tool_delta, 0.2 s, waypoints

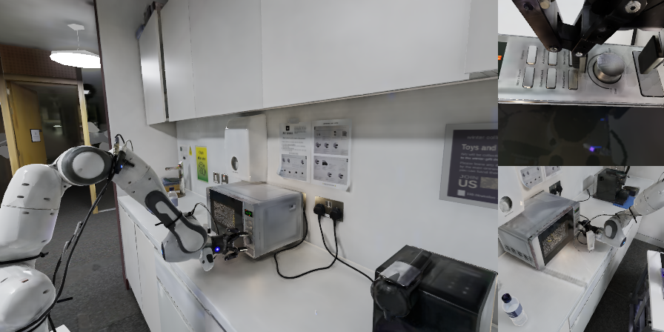R -27 472 986, 87 14 48, -12 99 -6, 58. Camera 556, 0 15 99, 100 2 0

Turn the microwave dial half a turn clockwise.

R500498499500500500499
